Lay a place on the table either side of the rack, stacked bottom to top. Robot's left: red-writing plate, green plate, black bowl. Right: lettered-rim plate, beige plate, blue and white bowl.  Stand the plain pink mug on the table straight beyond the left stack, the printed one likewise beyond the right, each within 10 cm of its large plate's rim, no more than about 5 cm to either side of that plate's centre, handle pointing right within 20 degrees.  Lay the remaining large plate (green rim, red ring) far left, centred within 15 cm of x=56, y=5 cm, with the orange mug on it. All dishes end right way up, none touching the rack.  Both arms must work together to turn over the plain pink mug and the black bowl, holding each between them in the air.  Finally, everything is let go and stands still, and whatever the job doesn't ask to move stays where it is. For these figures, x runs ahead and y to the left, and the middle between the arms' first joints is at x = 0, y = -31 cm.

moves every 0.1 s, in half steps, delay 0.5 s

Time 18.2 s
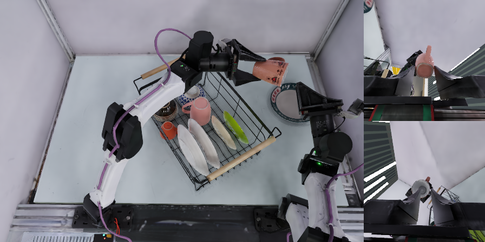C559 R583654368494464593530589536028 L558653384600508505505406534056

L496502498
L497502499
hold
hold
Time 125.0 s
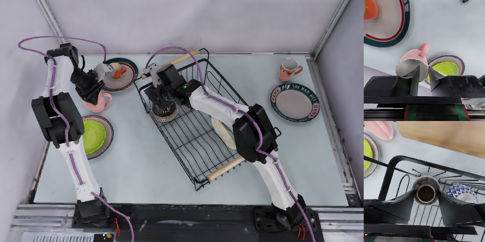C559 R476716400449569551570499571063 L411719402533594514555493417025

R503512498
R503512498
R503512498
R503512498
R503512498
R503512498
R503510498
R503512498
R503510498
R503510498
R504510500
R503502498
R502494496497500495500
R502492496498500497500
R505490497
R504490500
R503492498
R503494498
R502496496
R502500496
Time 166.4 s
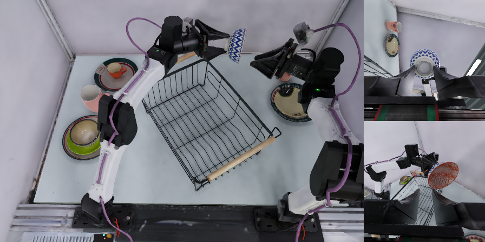C559 R550655396415493552549527583034 L535662421591513539506402519052

R493502516 L499492498
R500502512 L499496498
R503500508
R504502507 L501506502
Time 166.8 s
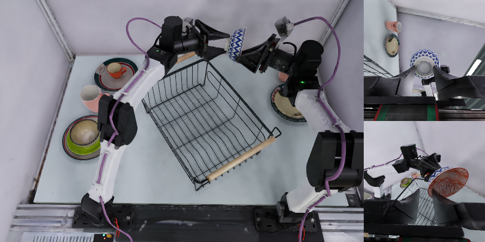C559 R541656402415494553548531582034 L535662421591513539506402518052

R503502505 L501504502
R503502505 L501504502
R503502505503502498467 L501504502
R502502503502502499467
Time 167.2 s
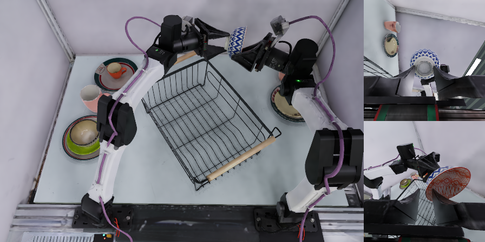C559 R540656403416494553549531582034 L535660421591512539506402518052

R501502502502500499479
R500500500498500501495
R500500500497500502495
R500500500497500502495
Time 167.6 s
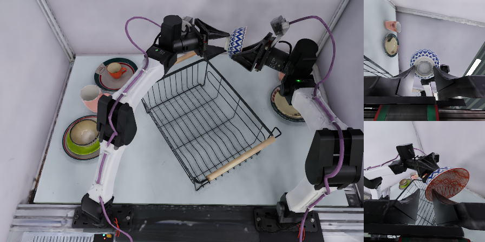C559 R540656403416493554550530581022 L535661420591513539506402518052

hold
hold
hold
hold
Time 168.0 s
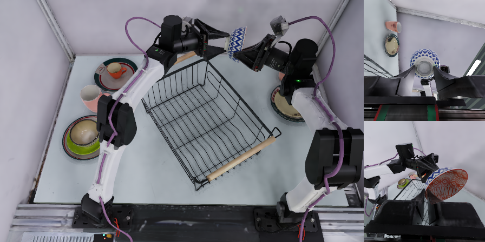C559 R541657403416493554551527582006 L535661421591513540506402519052

L500498500502500499514
L500498500502500499514
L500498500502500499513
R498498497
R498498497
R500498496505496497496
R500498496505496497496
R498498497 L479502504500502500500
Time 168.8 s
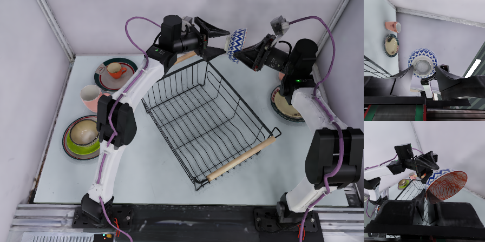C559 R541657404417494555551531580005 L535661421591513540506402518066

L456500509
R500508496500498496496 L417504500499502506500
R502516499495500496496 L384508492499498510500
R516544499485506483496 L350518464501486528500
R531562497479510470496 L341532437504476545500
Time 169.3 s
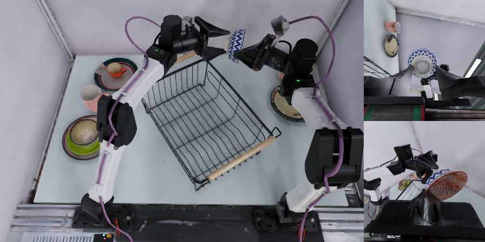C559 R541657404417493555551531580005 L535660421591512540506402517066

R550576493478512457496 L350548407505474553500
R564576486479516447496 L357562396504472559500
R588582483482518436496 L360582396500470561500
R604592478482518426496 L355602404496468561500
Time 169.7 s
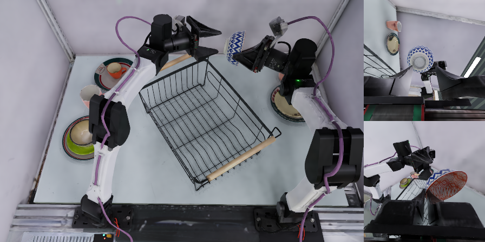C559 R540660403416498554550534580005 L521658419591513540507401515066

R615598473483514419496 L355614404494466563500
R624604472481508413496 L355616399491466562500
R632608474478504408496 L356612394492464559500
R641606476475502407496 L355608392494464558500
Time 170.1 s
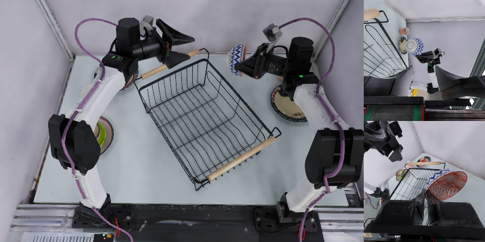C559 R547674402422527556562533571005 L497651398580523555526403502066

R649596478472500406496 L361608401493464554500
R655584484474498408496 L368608408491464550500
R661576490472500409496 L394602436485470540500
R664572495470500410496 L417598457481474533500
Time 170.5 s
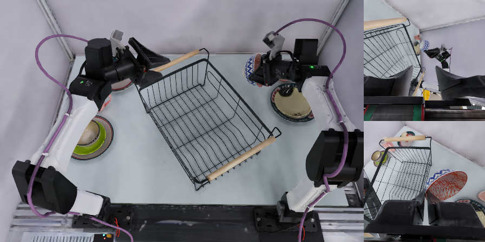C559 R560685399438555555573516566005 L479653382567531568543410498066

R654570494469502416496 L451594486474482523500
R641568495469502423496 L469598500468488517500
R609556494475502440496 L480594510465492512500
R580540493481500455496 L483590511467492511500
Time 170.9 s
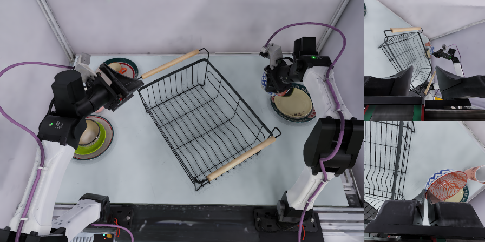C559 R581702398470585543574493566005 L459654364547529583559420494066

R555514494490500469496 L483586511467492511500
R542494495496502479496 L485586509466492509500
R531486497500502486496 L487574506470494509500
R526486496500502488496 L490554504477496505500
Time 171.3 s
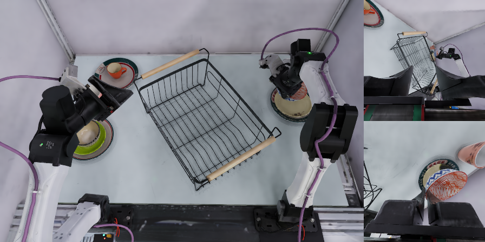C559 R596714399496595530570481569005 L457655362544529585563422494066

R523488495501504490496 L496532498486498504500
R523488495501504490496 L499510494
R521488496500504493496 L501496494
R517490497501502494496 L502490496
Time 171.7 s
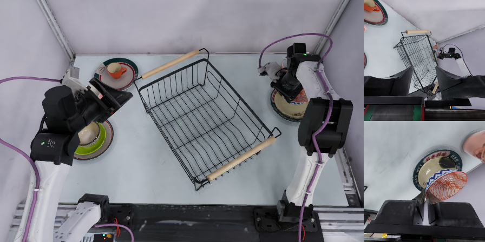C559 R599717399504597526567479571005 L455663363540539583565424504066

R511490498 L503488498
R503494498 L503488498
R499494498 L504490500
R497494499 L503490501
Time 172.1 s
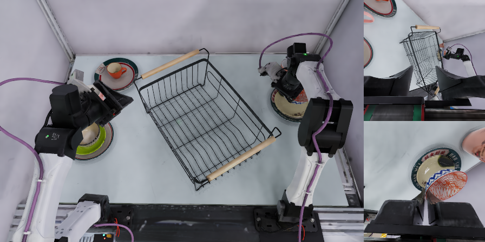C559 R601717399506597525567477571005 L454667363538545581567426510066

R497494499 L503492501
R497494499 L501492502
R497494499 L503492501
R497494499 L503492501
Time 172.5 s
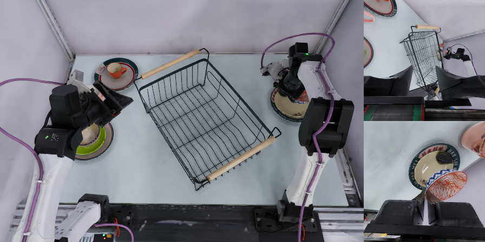C559 R603716398508596525567476570005 L454667363538545581567426510066

R497494499 L501492502
R497496499 L501494502
R497496499 L501494502
R497496499 L503494501
R497498499 L503494501
L501494502
R497502499 L501494502
R497504499 L501494502
R497504499 L501496502
R497504499
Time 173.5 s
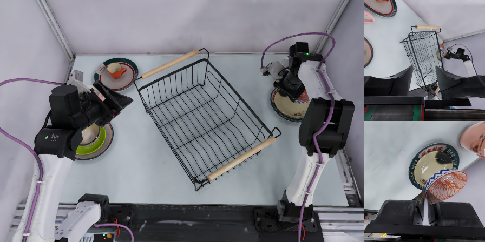C559 R603715398508596526567475570005 L454667363538545581567426509066

R497504499
hold
hold
R496520509506502499496
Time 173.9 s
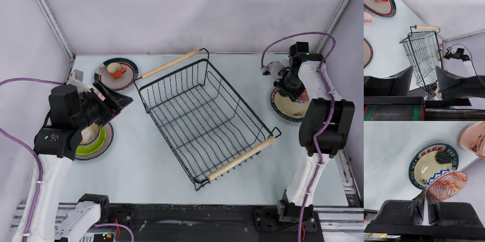C559 R603715398509596526567475570005 L454666363538544581567426509066

R494538520514502496496
R491550515514502496496
R492548514512502497496
R493530519512502497496
R495518519512502497496
R496514517511502498496
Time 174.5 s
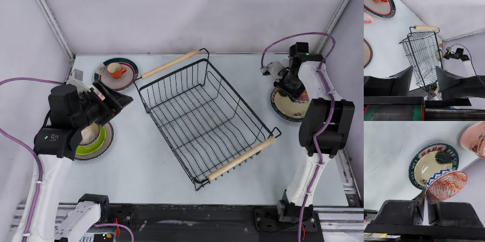C559 R603717398509596526567475570005 L454666363538543582567426508066

R497516511506504499496
R496510509
R496508509
R497508507503502498522
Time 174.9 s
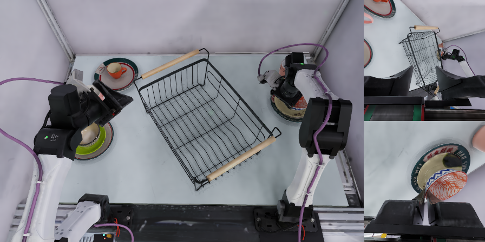C559 R602725397508596527566474570005 L454666363538543582567426508066

R497508507503502498522
R496508505502502499520
R496510500
R495514496
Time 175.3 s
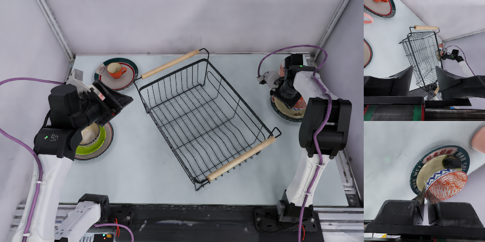C559 R602726398509595528566473570005 L454666363538543582567426508066

R495514496
R497512495
R495492484493502500500
R490474473491502501500
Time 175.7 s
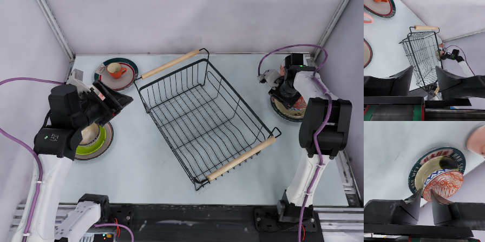C559 R602726399509595531566471569026 L454666363538543581567426508066

R487446463488502500500
R483416461491500501500
R488384472
R492368484
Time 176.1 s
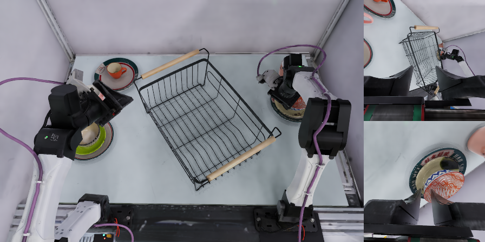C559 R601726399510595531567471569026 L454666363538544581567426508066

R498386497503500501500
R500412500504500500500
R500452493
R500474488
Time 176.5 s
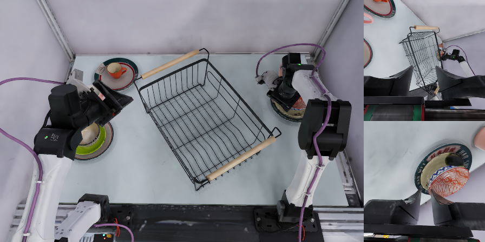C559 R599717395510596527567474570026 L454666363538544581567426508066

R501482490
R500482493
R501482497
R501482497
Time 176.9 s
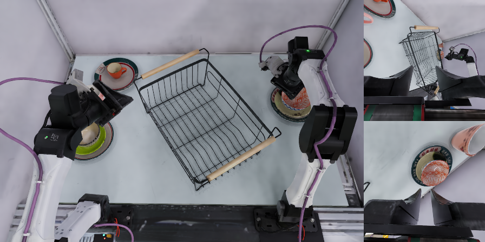C559 R599705397510595531567471568026 L454666363538544581567426508066

R500486500
R500492500
hold
hold
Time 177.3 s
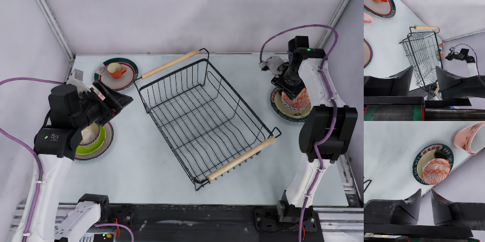C559 R599705395510595529567472569026 L454666363538543581567426508066

hold
hold
hold
hold
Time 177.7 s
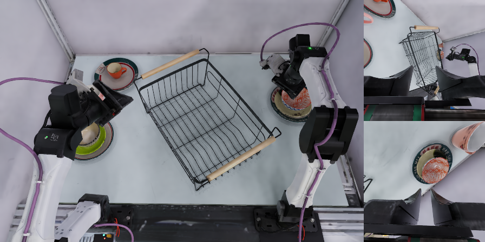C559 R599703395510595530567472569026 L454666363538543581567426508066

hold
hold
hold
hold
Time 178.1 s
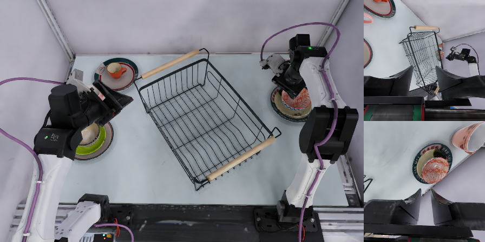C559 R599703395510595530567472569026 L454666363538543581567426508065

hold
hold
hold
hold
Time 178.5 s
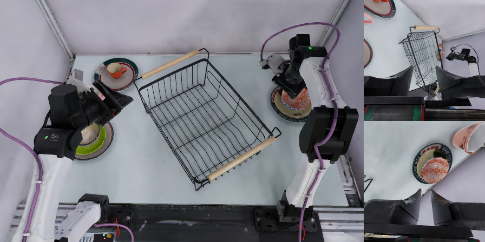C559 R599703395510595530567472569026 L454666363538543581567426508065

done
